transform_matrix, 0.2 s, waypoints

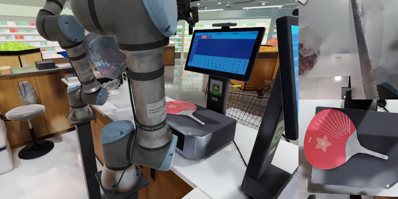R 378 -230 524, 12 1 -99, 13 -99 1, 88. L 254 343 607, 11 2 -99, 3 -100 -2, 24. Camera -193 -830 522, 51 79 -35, 84 -55 -1
right matrix: 0.984 0.134 0.116 0.378 0.134 -0.991 0.005 -0.230 0.115 0.011 -0.993 0.524; gripper: 0.088
left matrix: 0.994 0.034 0.106 0.254 0.032 -0.999 0.022 0.343 0.106 -0.019 -0.994 0.607; gripper: 0.024

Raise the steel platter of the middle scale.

right matrix: 0.930 0.354 0.096 0.408 0.356 -0.934 -0.001 -0.229 0.089 0.035 -0.995 0.460
left matrix: 0.994 0.034 0.106 0.254 0.032 -0.999 0.022 0.343 0.107 -0.019 -0.994 0.607; gripper: 0.000
